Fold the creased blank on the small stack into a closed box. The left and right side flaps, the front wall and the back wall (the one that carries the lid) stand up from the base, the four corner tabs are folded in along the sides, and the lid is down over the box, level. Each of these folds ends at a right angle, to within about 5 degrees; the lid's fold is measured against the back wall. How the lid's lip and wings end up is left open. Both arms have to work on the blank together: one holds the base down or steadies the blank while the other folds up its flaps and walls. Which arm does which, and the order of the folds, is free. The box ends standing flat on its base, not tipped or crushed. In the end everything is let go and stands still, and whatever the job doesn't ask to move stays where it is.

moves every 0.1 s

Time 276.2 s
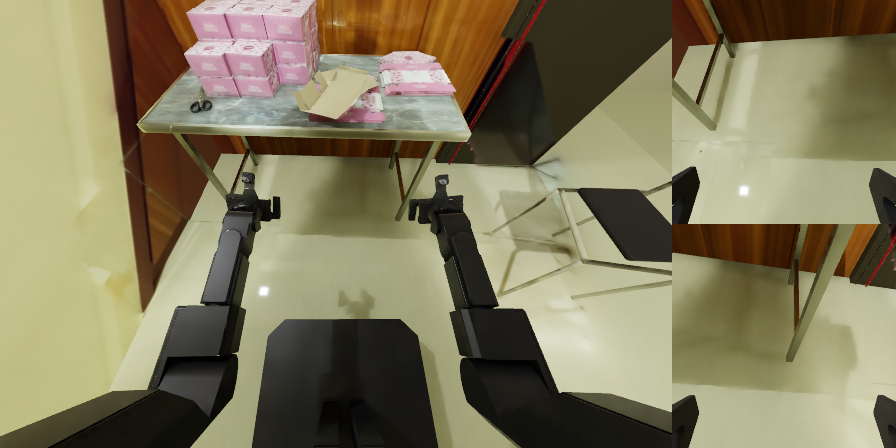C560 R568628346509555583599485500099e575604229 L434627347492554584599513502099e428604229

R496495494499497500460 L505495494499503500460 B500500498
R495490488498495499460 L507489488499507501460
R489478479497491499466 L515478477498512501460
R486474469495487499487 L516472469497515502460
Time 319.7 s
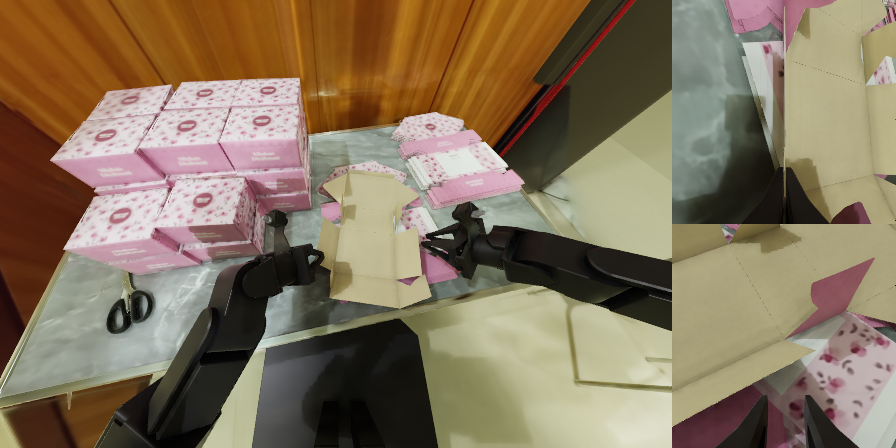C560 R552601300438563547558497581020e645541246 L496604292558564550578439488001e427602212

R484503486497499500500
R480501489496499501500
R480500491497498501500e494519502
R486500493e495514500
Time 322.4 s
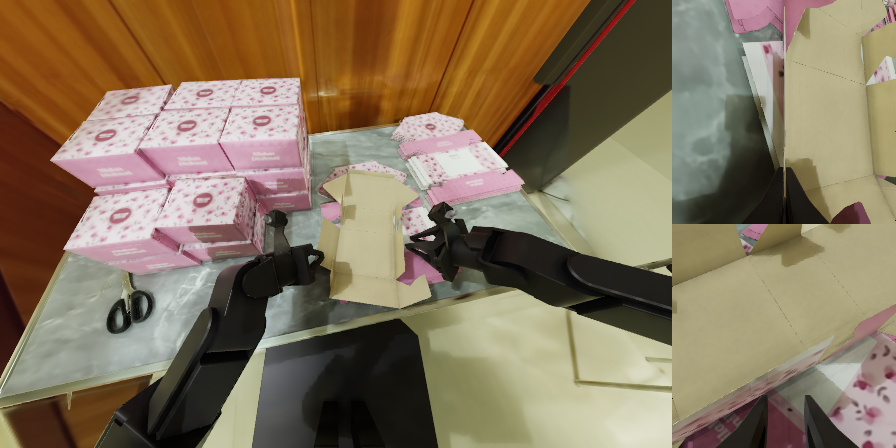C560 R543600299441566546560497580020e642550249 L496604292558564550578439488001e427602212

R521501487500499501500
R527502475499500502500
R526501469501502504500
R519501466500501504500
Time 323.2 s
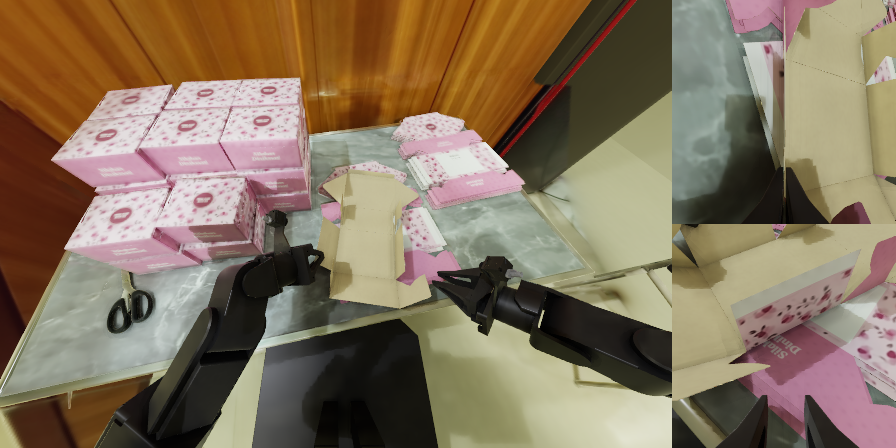C560 R551602277436555553563498578020e646539236 L494606291558564550578439488001e425604210

R493501482499500501500
R487499487
R484498492
R480493499
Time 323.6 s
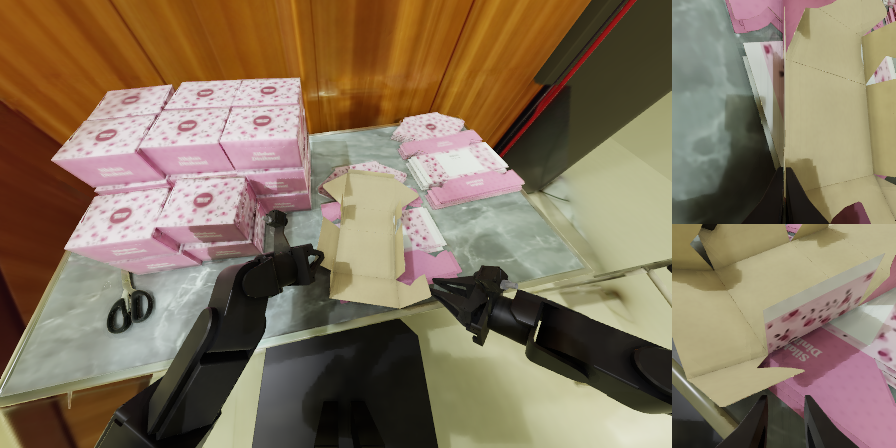C560 R547602274436556553563499578020e645543235 L494606291558564550578439488001e425604210

R482492502e494521498
R484491505e494519498
R489490508
R491494504
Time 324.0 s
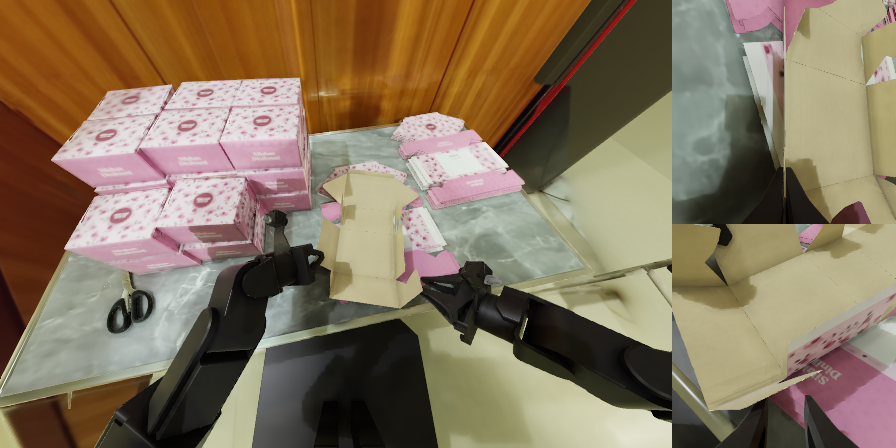C560 R541600274435556551562501578020e643550236 L494606291558564550578439488001e425604210

R492495505
R492495506
R493494507
R494494507
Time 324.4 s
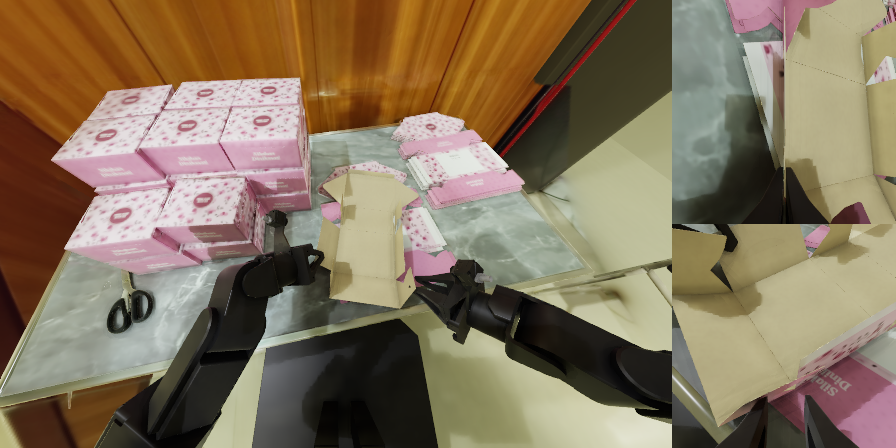C560 R538599274435556551562501578020e642554236 L494606291558564550578439488001e425604210

R493494507
R496495506
R498496505
R501497504
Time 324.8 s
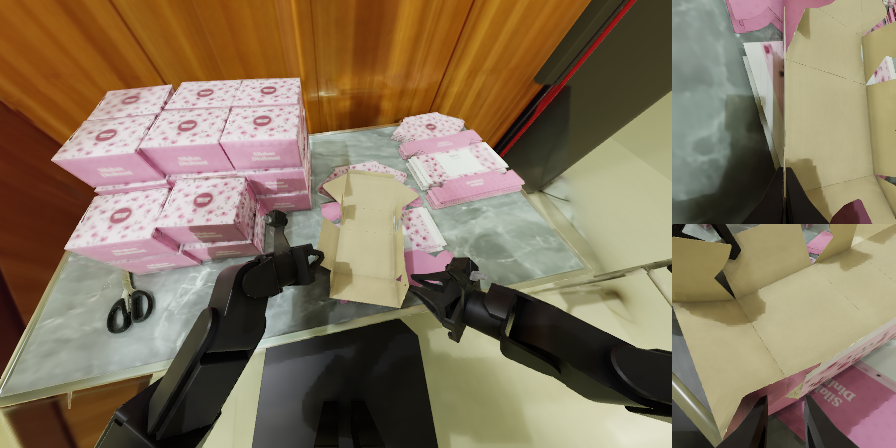C560 R536599275435556551562501578020e641556237 L494606291558564550578439488001e425604210

R501497504
R501497504
R501498504
R501498504
R501499503
R501499502
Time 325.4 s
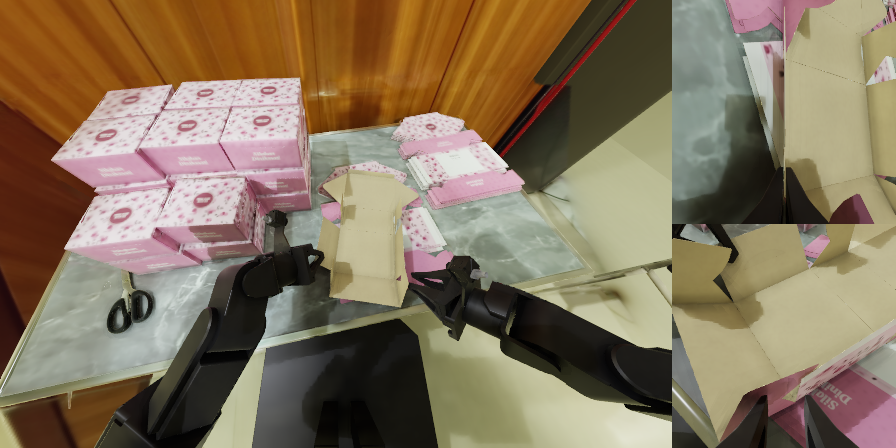C560 R536598276435555552562501578020e641556237 L494606291558564550578439488001e425604210

hold
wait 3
R506504502500503498500
R512508505500505495500
R514507492499501498500
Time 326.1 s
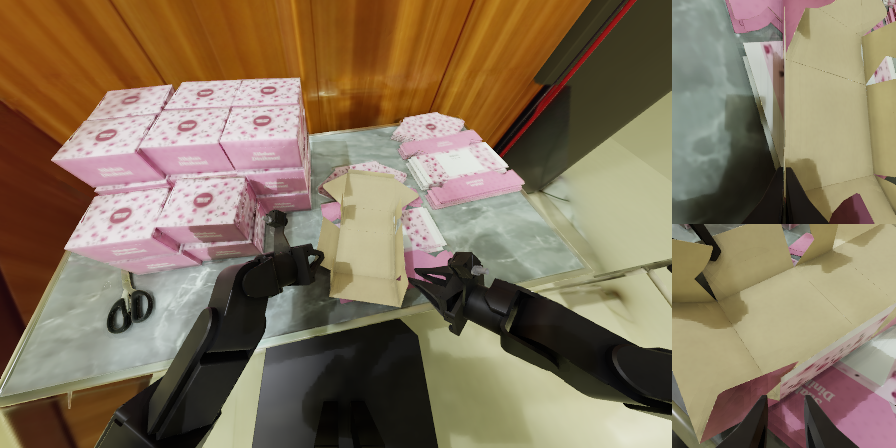C560 R538597278437554556565497576020e641556236 L494606291558564550578439488001e425604210

R516503482499498502500
R512512468497502500500
R498516462497507500500
R482516455493505505500
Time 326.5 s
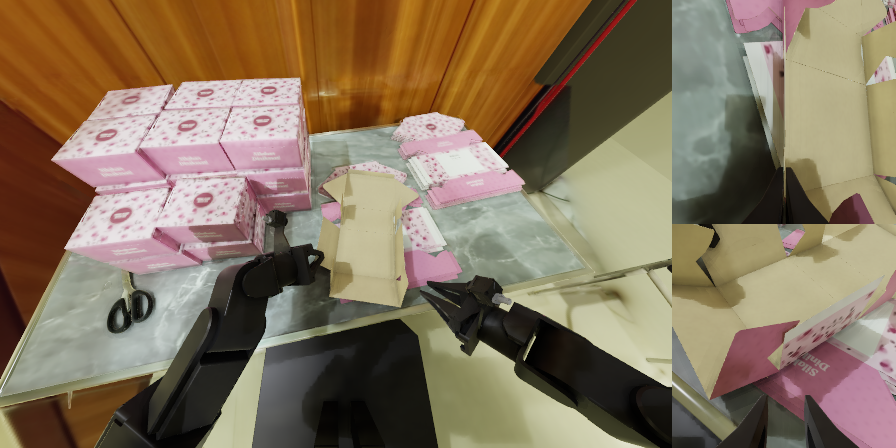C560 R541599270440552561569495572020e641555230 L494606291558564550578439488001e425604210

R476515460494506505500
R477517467497509502500
R470522463495509504500e465556455
R467526472494506502500e463549464
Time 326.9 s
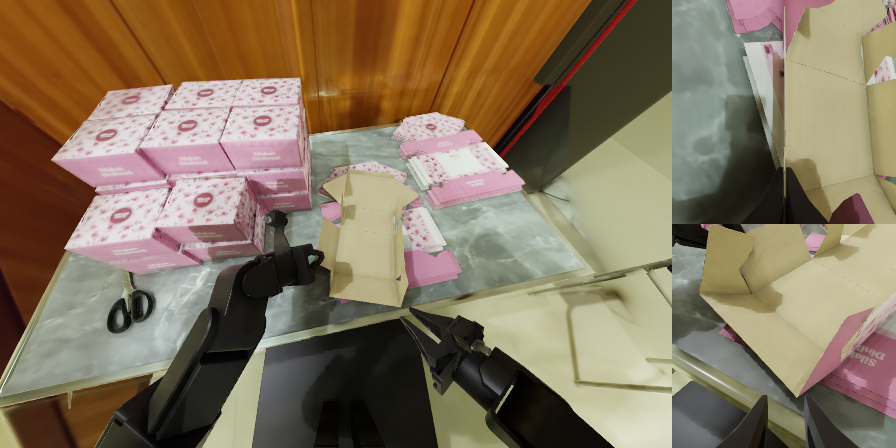C560 R533601261444548568577498564020e633572220 L494606291558564550578439488001e425604210

R468528485494503499500
R466521497
R469518503
R473517507
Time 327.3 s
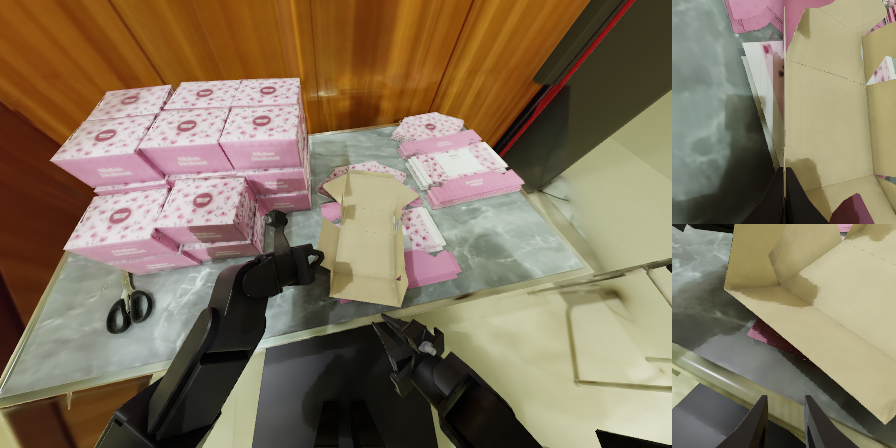C560 R521606261447551568579501561020e621585216 L496604292558564550578439488001e427602212

R482511512
R490506514e488511507
R498494519e494505510
R501484524
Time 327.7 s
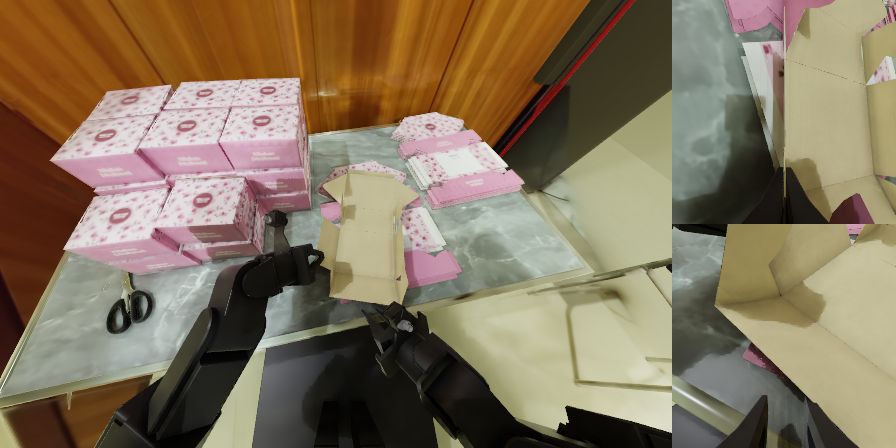C560 R518607268448554566578499562020e616589220 L496604292558564550578439488001e427602212

R501477528
R501476530
R501486522
R500493513
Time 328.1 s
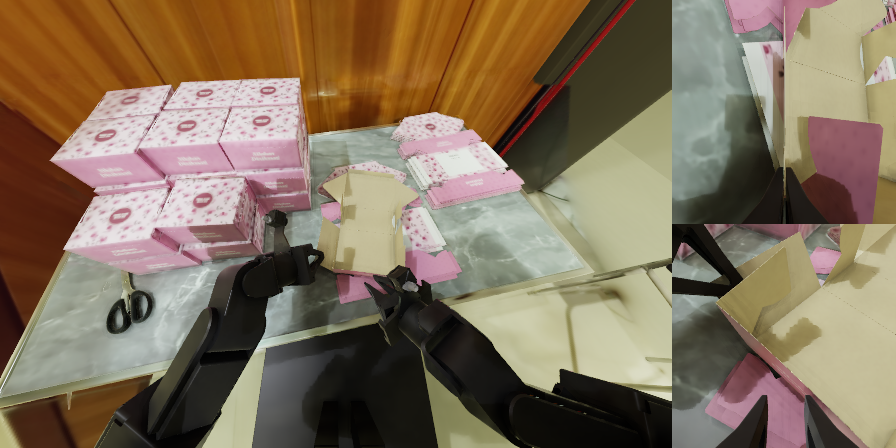C560 R519600278448552568579499561020e616589228 L496604292558564550578439488001e427602212

R499499505
R500500506
R500499507
R500500507
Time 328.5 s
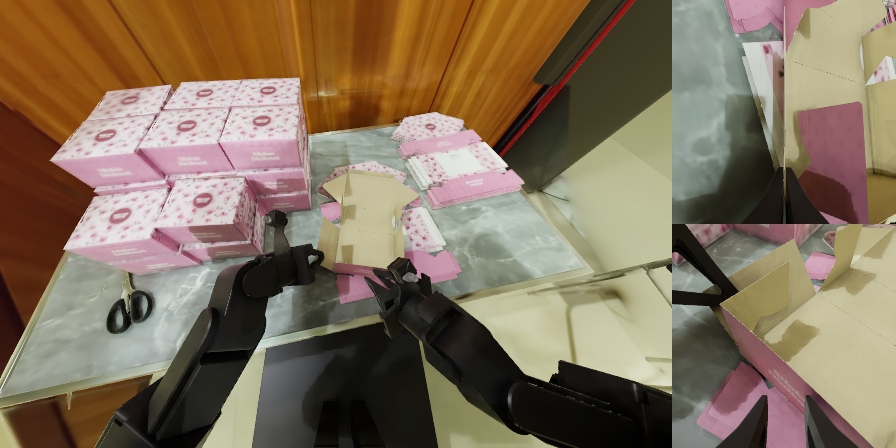C560 R520599280447552567579500562020e617589231 L496604292558564550578439488001e427602212

R500501504
R500502501
R500503499
R500504498
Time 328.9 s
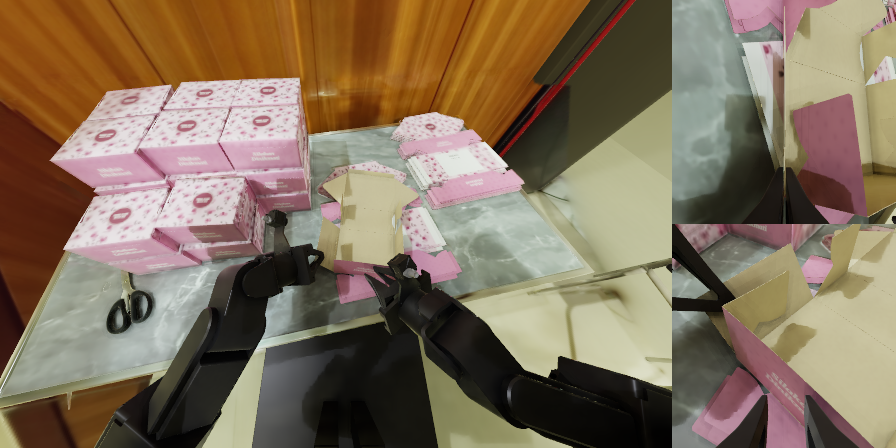C560 R520598282447552567579500562020e617589232 L496604292558564550578439488001e427602212

R500503498
R499503498
R499503499
R500503499
R500502499
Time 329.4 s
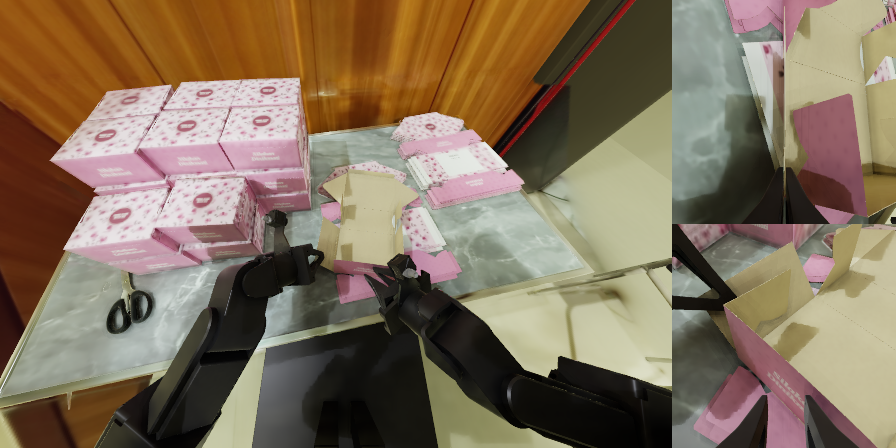C560 R519599281447552567579500562020e617589232 L496604292558564550578439488001e427602212

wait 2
R496504494498498500500
R492507488495495500500
R499499486497497500500
R507490487501500500500
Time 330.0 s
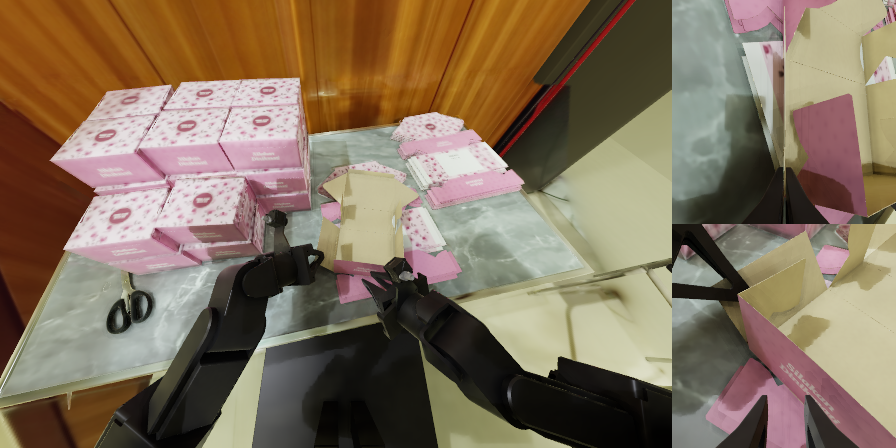C560 R519599279446554565577501564020e617589231 L496604292558564550578439488001e427602212

R514474484502502500500
R518465478502503500500
R509455486499501501500
R501466493493499498500
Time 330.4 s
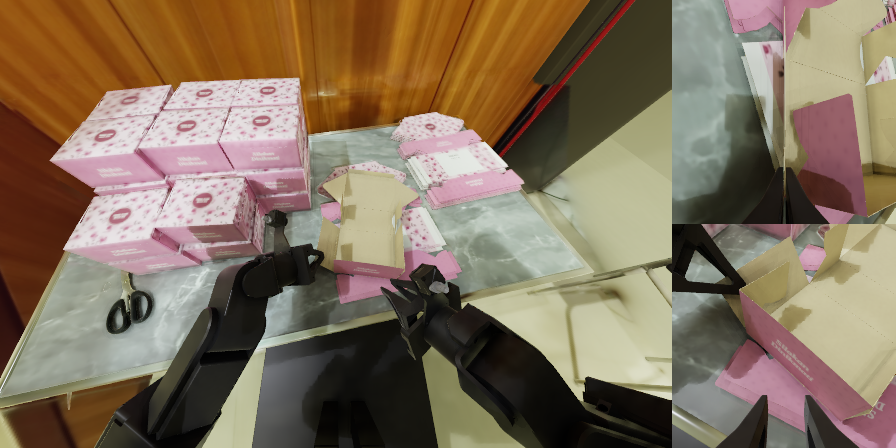C560 R525590273451560564579499562020e618587227 L496604292558564550578439488001e427602211

R496471504
R496472507504500504500e493496504 Le498489492
R501486507496499496500e492493514 Le496485489
R502489512488499490500 L498500499e498487495
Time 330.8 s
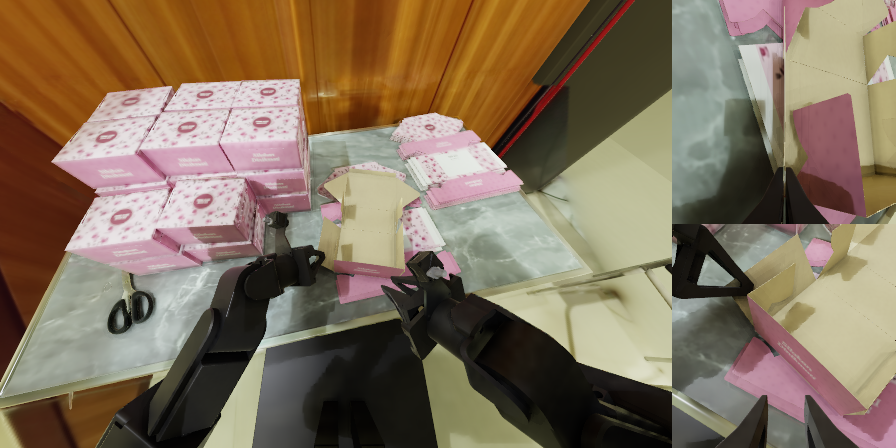C560 R525587274454568557578500563020e614590233 L496604293559563551578439486001e427601210

R497481521490499491500 L498499499e498490499
R494496522491499492500 L499498500
R497500514496500496500
R503501507498502496500 Le496486492
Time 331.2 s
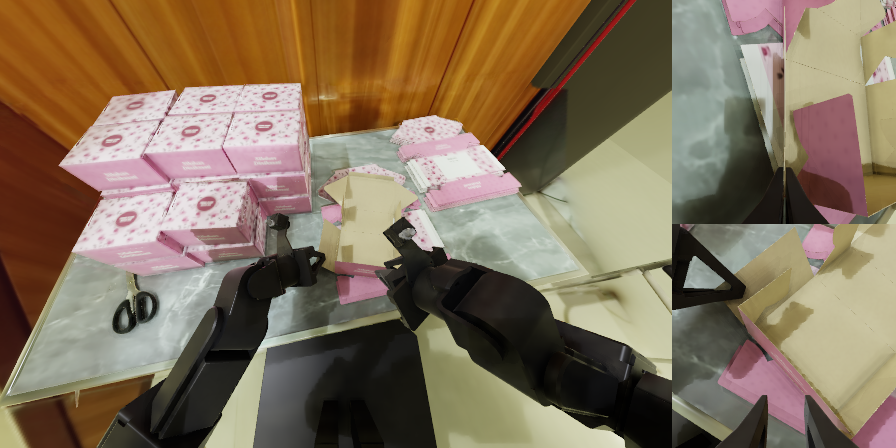C560 R520588278458577549576500565020e604593245 L493607291558564550578439487001e424602208

R503492503 L498499499e496485492
R503489501 L497499499
R502489501 L497499499
R502509507494499494500 L497499499
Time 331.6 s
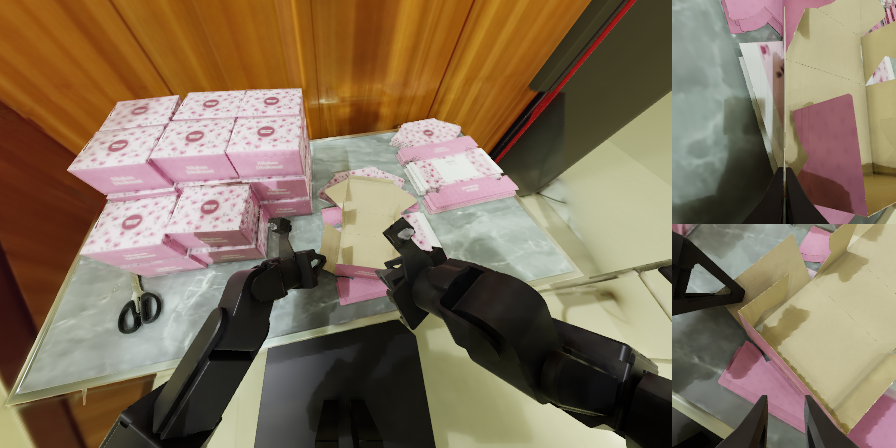C560 R518590279459578547576502565020e602594247 L491612293559564550578438487001e422603208

R502511507494500494500e507478526 L497498499
R504505509500500493500 L498498501e495487494
R500497498 L498499500e495486494
R500492496 L498498499e495485496
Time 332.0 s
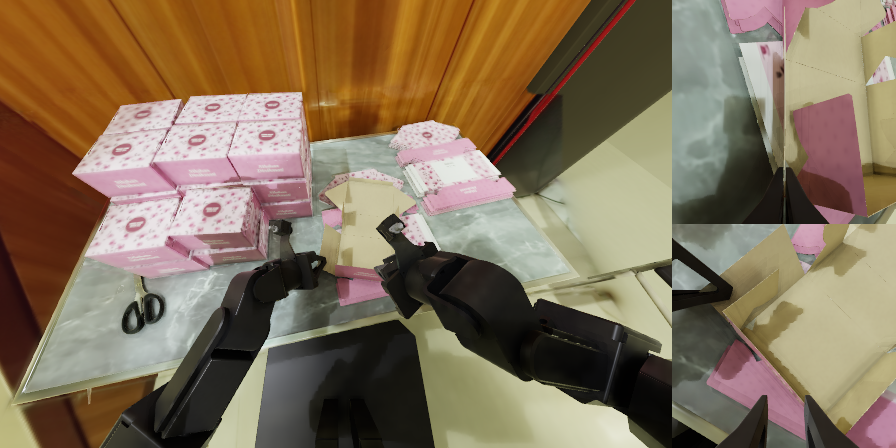C560 R522597278463581546577499564020e607593248 L495617288559564550578438487001e424605204

R500491496 L498498499
R500492496 L498498499
R500492496 L499498499
R500510504495498493500e502481518 Le496487494
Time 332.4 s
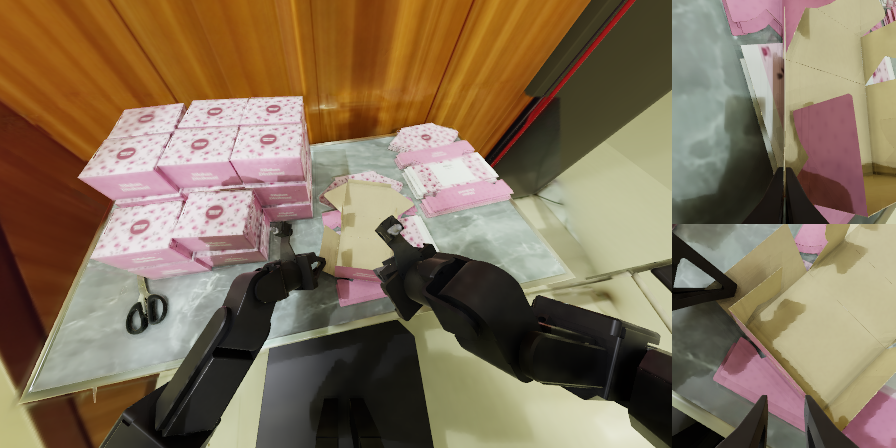C560 R517594280463582544577500564020e602590253 L489616291558564550578439488001e419602206

R501511504494499494500
R503502507498500495500 L498499499e496485495
R503492503501499497500e501491491 L498498500e495485496
R501485496e499469533 L497499498e496487498
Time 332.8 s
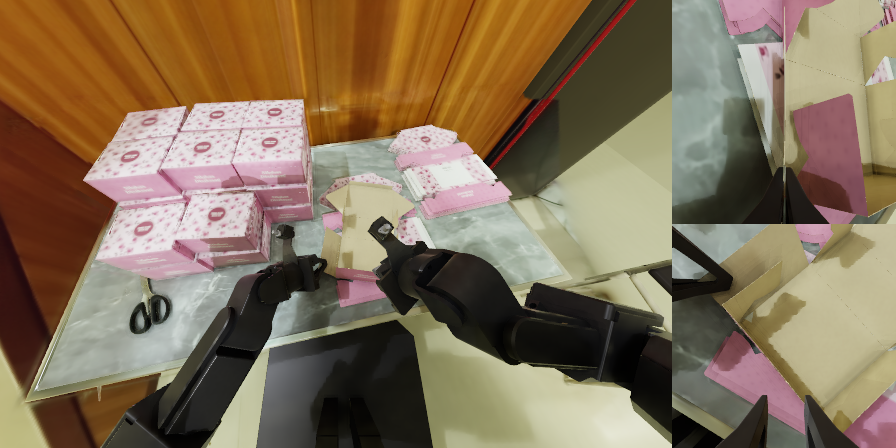C560 R521597281467586539577501564020e606581263 L493616292559563550578438487001e422600206

R500486504492502495500e477415612 L497498498e497490499
R499483516493492487500 L498498499
R502490517489493484500e470412588 L499498499
R498493517490495486500e476442549
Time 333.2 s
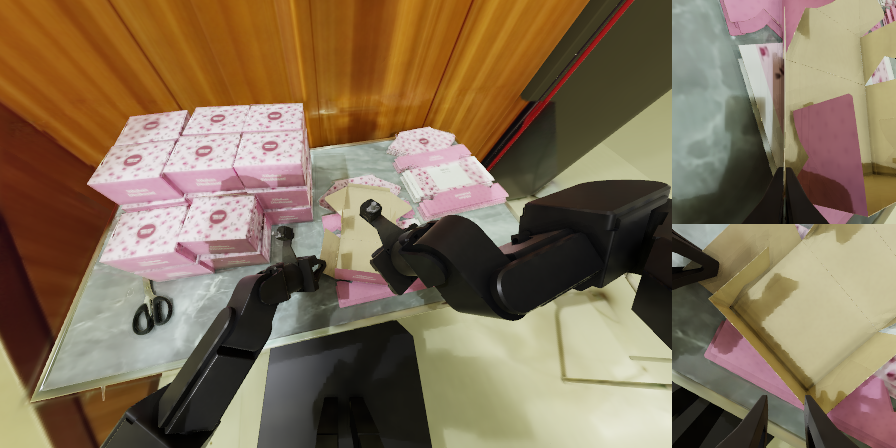C560 R521597282479595522575501566020e598557292 L493620289558564550578439488001e422602202

R498499513490497488500
R499500516491499490500
R497498518494501494500
R497499517497501496500e492480512
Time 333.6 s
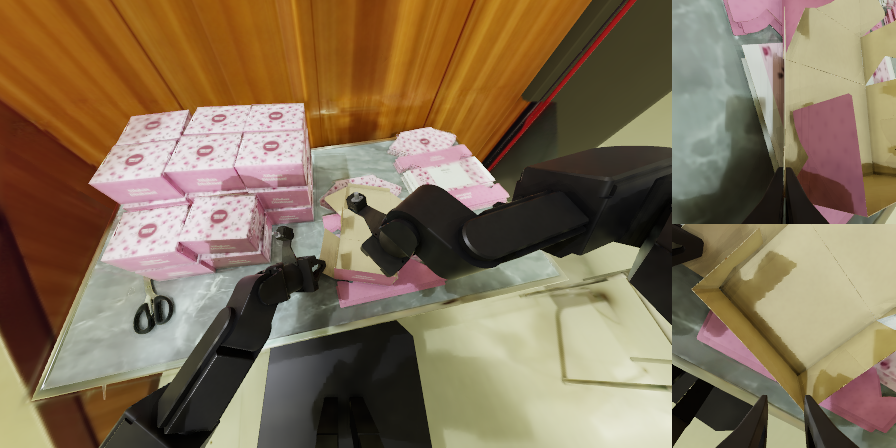C560 R519599287491599507574502567020e593549299 L491620291559564549578439487001e419602206

R498512510498501497500e493490508
R499521510502500497500
R501530502499500497500
R501531498
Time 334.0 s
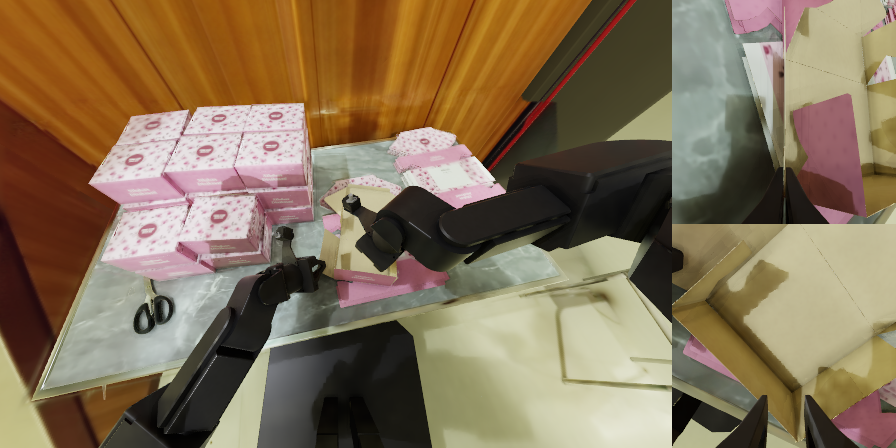C560 R518605290493599507573501568020e592549300 L491620291559564549578439487001e419602206

R502527498e495504501
R503520499e494495505
R504513500501500497500
R499509502
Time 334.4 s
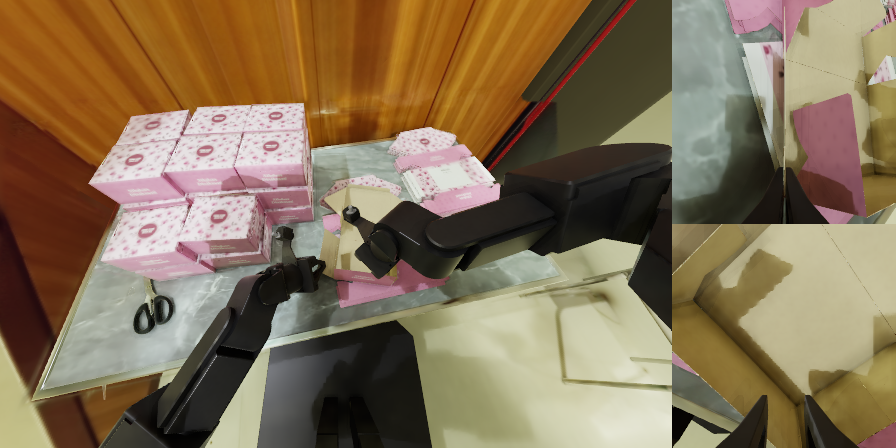C560 R519612289493600506574501567020e591550300 L491621291559564549578439487001e419602206

R500511498
R500508499
R500506494e493497504
R500505492e491497505
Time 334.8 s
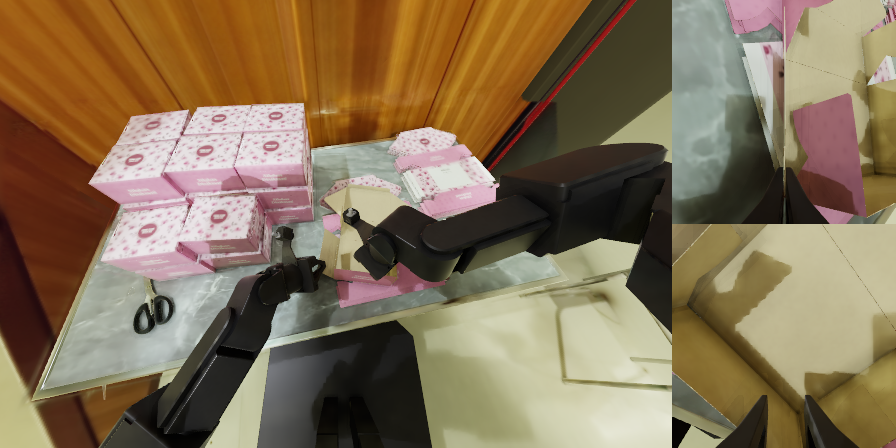C560 R519615288494600506575501566020e590550301 L491621291559564549578439487001e419602206

R499502489
R498498493
R497498494
R498498496
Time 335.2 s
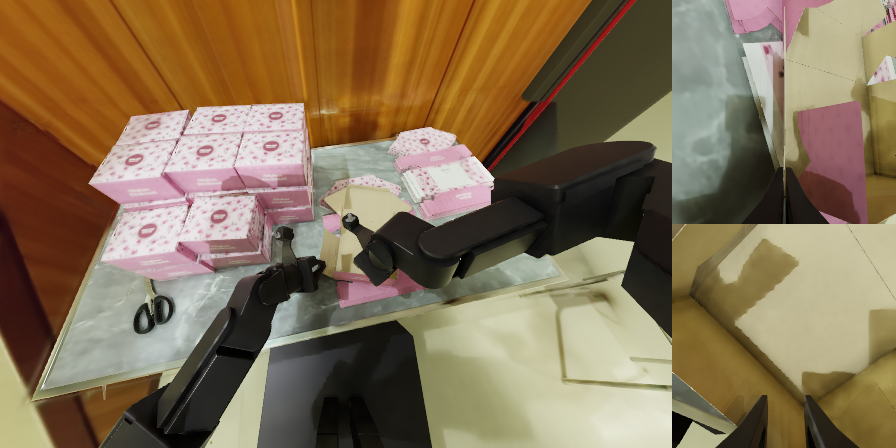C560 R519615286495600506575500566020e588551301 L491621291559564549578439487001e419602206

R499499498
R499499498
R499499498
R499499498
R499498498
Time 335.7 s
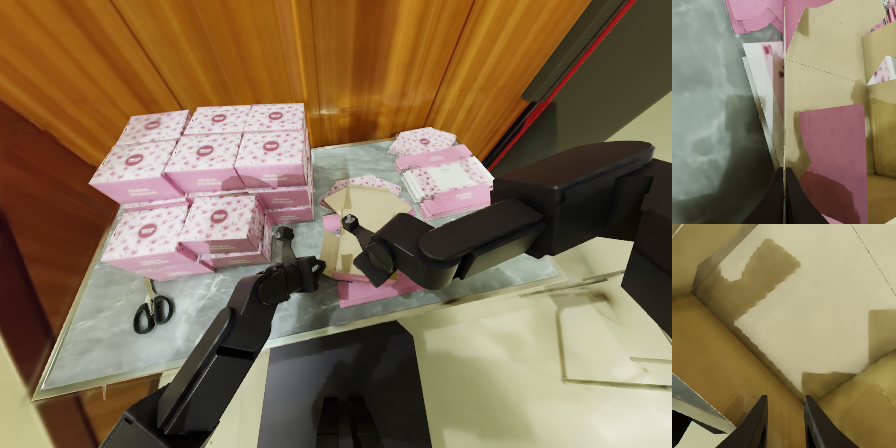C560 R519615286495600506575500567020e588551302 L491621291559564549578439487001e419602206

hold
hold
hold
hold
R501499508504500500500
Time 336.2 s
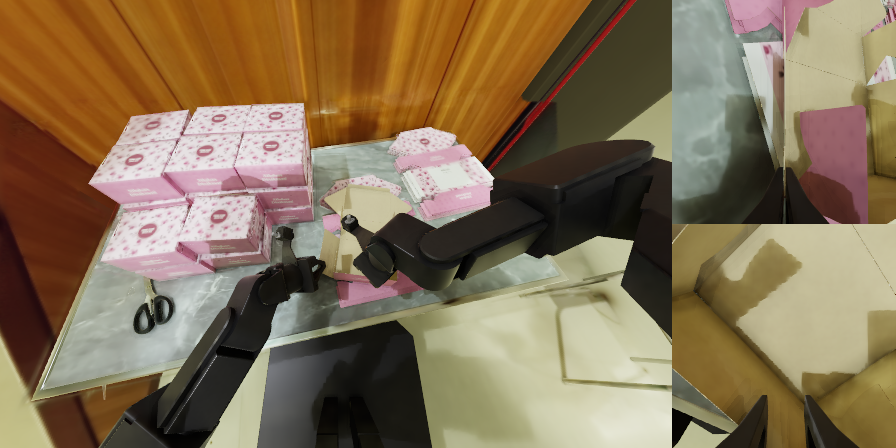C560 R519615286494600507574499567020e587550302 L491621291559564549578439487001e419602206

R502498515507500499500
R502496513501500499500
R500495510495500501500
R502474510496502501500
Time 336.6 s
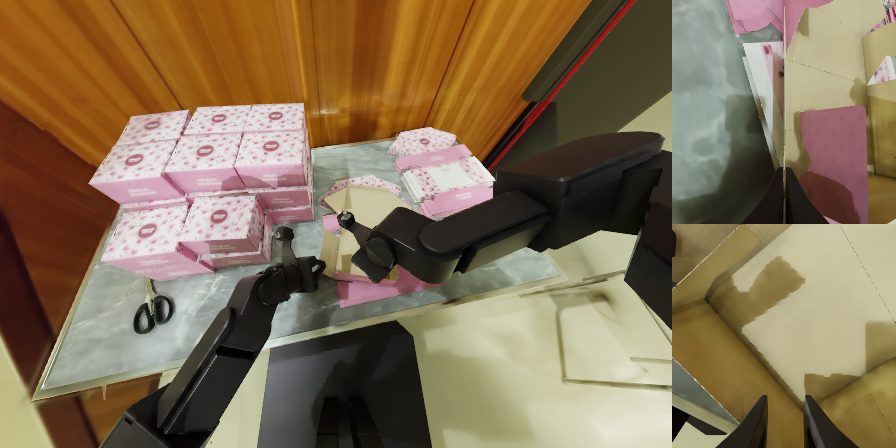C560 R518612288494600506572500570020e589547302 L491621291559564549578439487001e419602206

R507454512500504500500
R507461523503497505500
R508481529502490509500
R522498537501496506500e546481479
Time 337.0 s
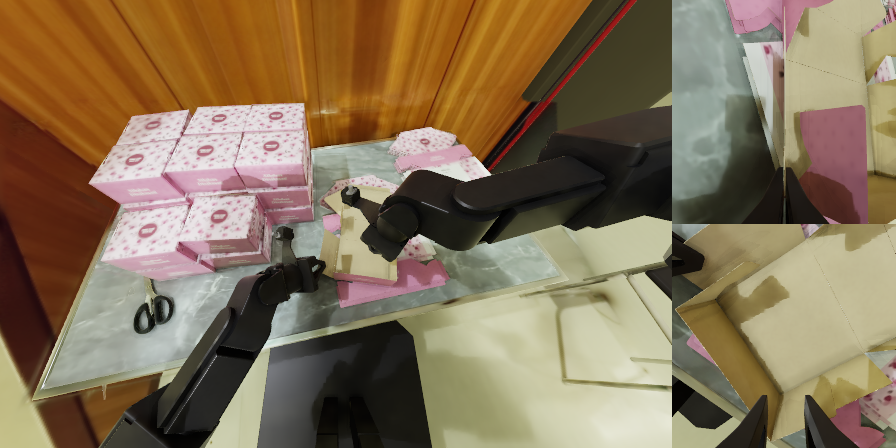C560 R519600295485599506562505578020e598537300 L491621291559564549578439487001e419602206

R522505545502498505500e536484481
R519505547503496505500
R520509547502497505500
R518507537502501503500
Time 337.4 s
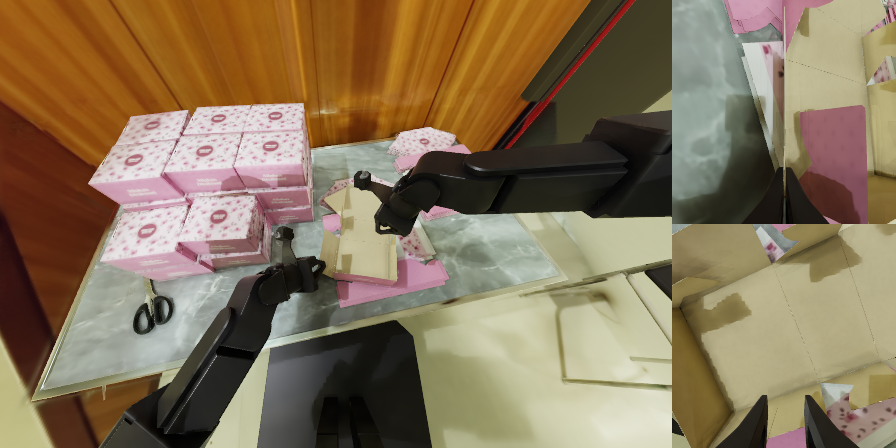C560 R524603307476597506552508585020e608533294 L491621291559564549578439487001e419602206

R518505538502501503500
R515505537502495506500
R522507548503497505500
R522506540502501502500
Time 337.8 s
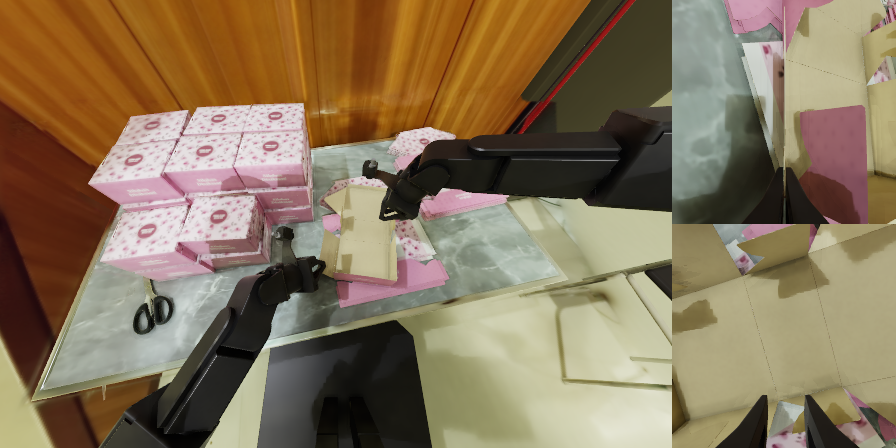C560 R527606318468595504541510591020e611531292 L491621291559564549578439487001e419602206

R520505540502500503500e506502495
R517505539503495506500e504504496
R523509549503498506500
R522513534500500502500
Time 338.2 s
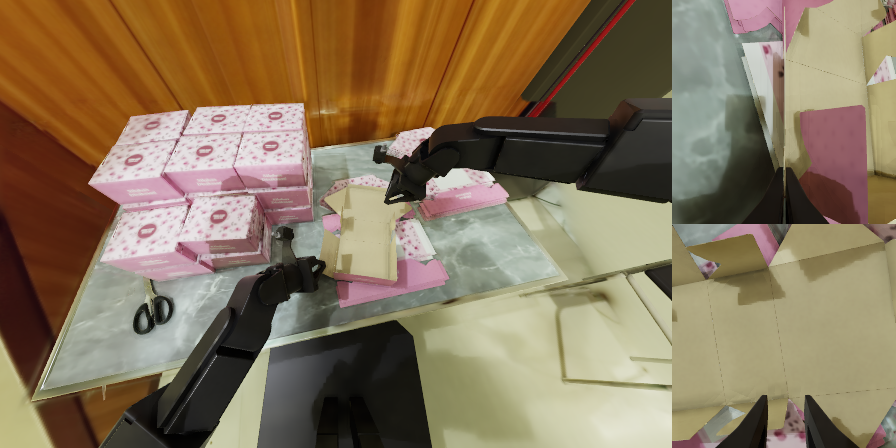C560 R532606330460592503530510595020e611531292 L491621291559564549578439487001e419602206

R520512535501500502500
R513509534501494506500
R517511544502495506500
R519508537502501503500
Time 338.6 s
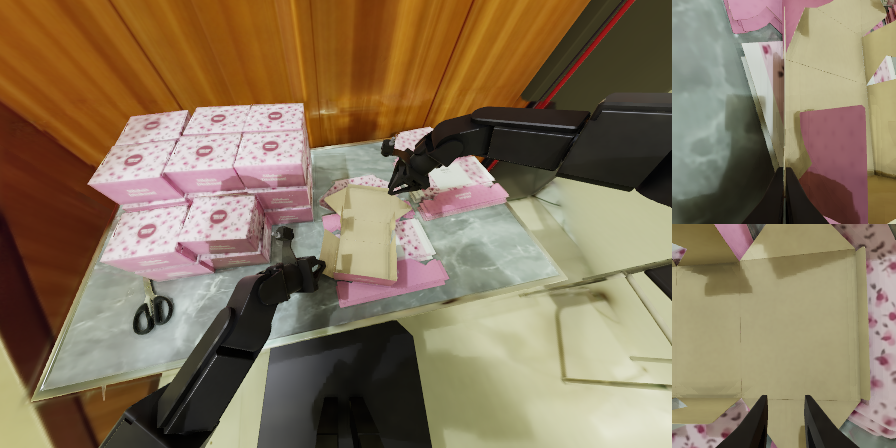C560 R537609338453588499516510598020e609531294 L493620288558564550578439488001e422602202

R518509536501502502500
R514509533502496505500
R508518537502500503500
R505523531500504501500
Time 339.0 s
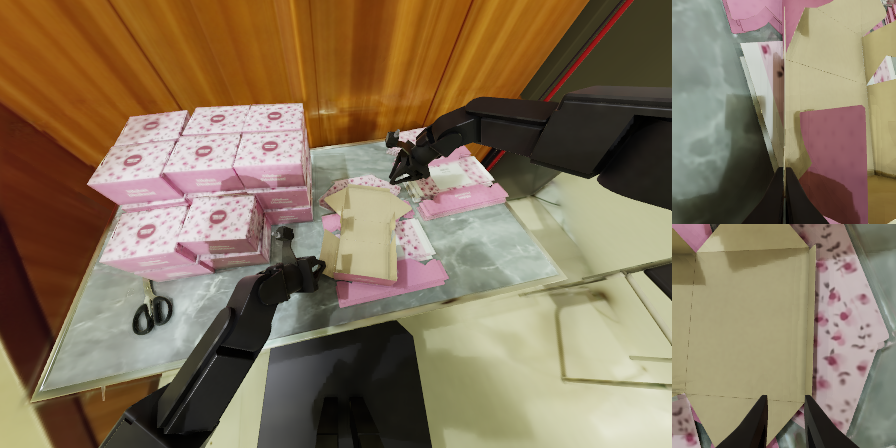C560 R539613349449586498509507599020e602533299 L493620288558564550578439488001e422602202

R504518515499504500500
R500520505498504499500e491518501
R499519501e494518499
R496521501499503501500
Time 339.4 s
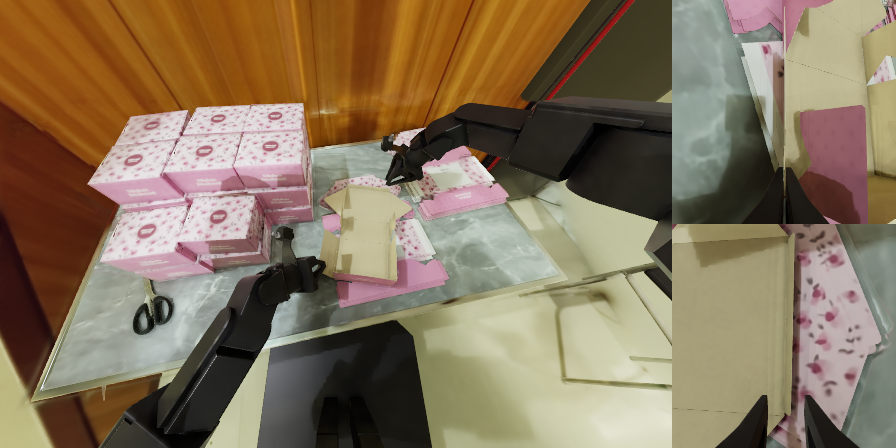C560 R538619352450586499510507599020e596538300 L493620288558564550578439488001e422602202

R495518500
R498514501
R500512501
R501512500498503501500
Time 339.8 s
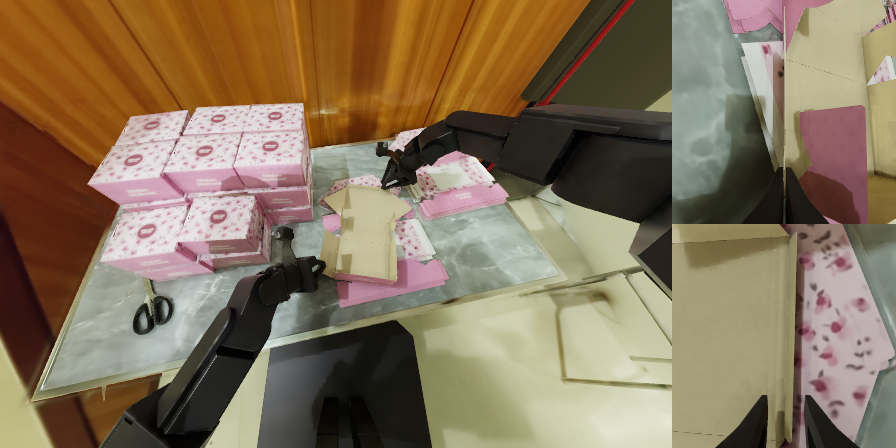C560 R536622352449586499510507599020e594540301 L493620288558564550578439488001e422602202

R500512499
R500513500
R500513499
R501511499
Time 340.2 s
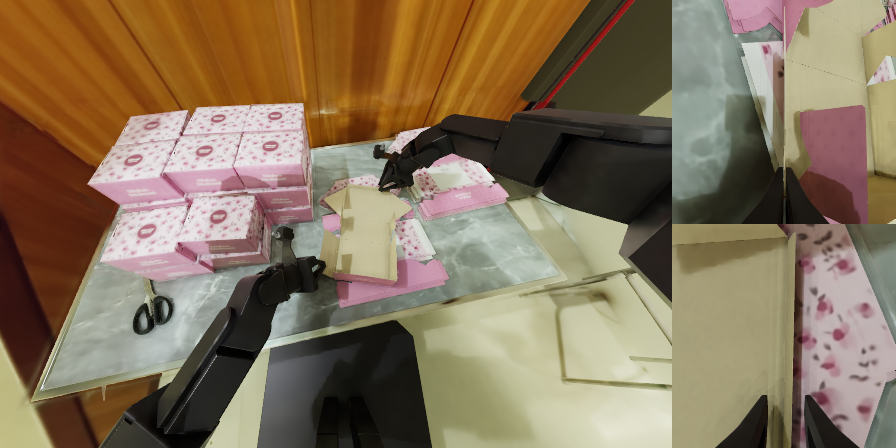C560 R534625352449586499510508599020e592542302 L493620288558564550578439488001e422602202

R503508498
R505506499
R504506498
R505506498
R505506498
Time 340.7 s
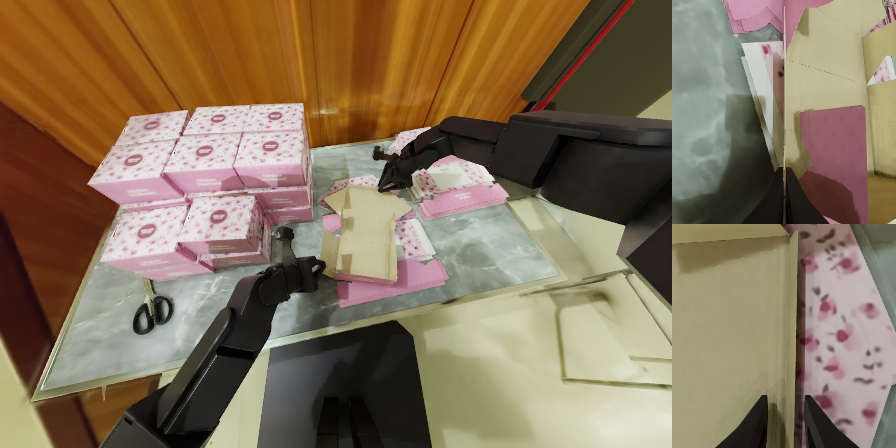C560 R534626352449586498511508599020e591542302 L493620288558564550578439488001e422602202

R504504499
R503502501
hold
hold
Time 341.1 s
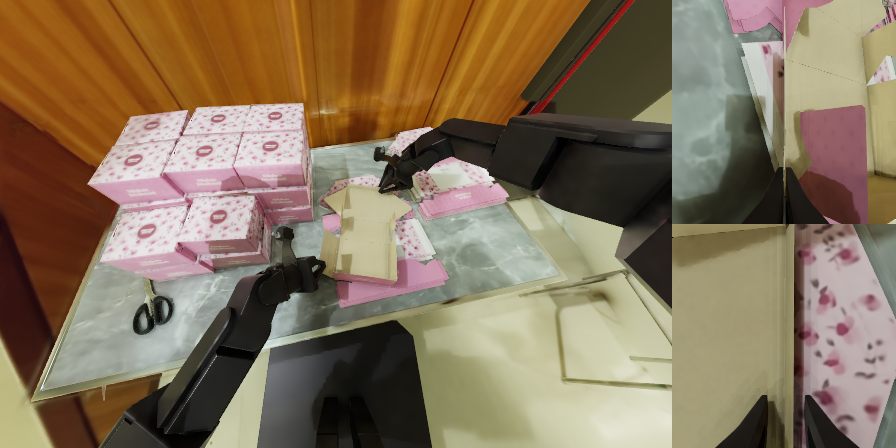C560 R535627352449586499512509599020e591543301 L493620288558564550578439488001e422602202

hold
hold
R500499499500499500479
R500499500500500500479
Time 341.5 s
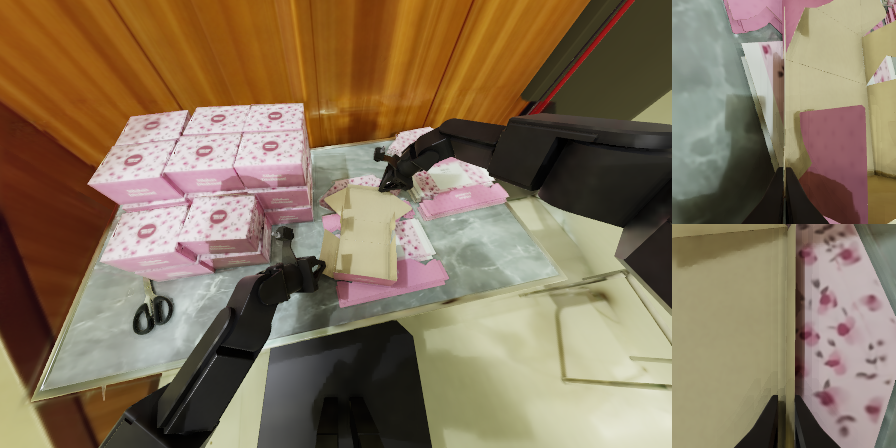C560 R535627352448586498512509599005e591543301 L493620288558564549578439488001e422602202

R500499501500500500492
hold
hold
hold
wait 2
